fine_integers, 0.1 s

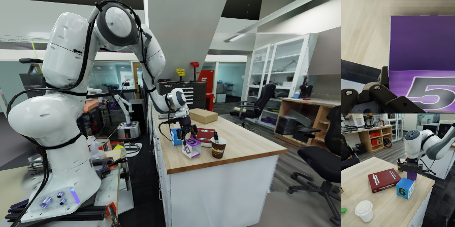R 551 58 79, 7 -40 -91, 98 18 0, 82. Camera 214 -476 455, 35 89 -28, 93 -37 -2
55130,5774,7939,17880,21455,-3861,8174

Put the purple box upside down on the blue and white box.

54776,5619,8854,17834,21402,-3854,8214
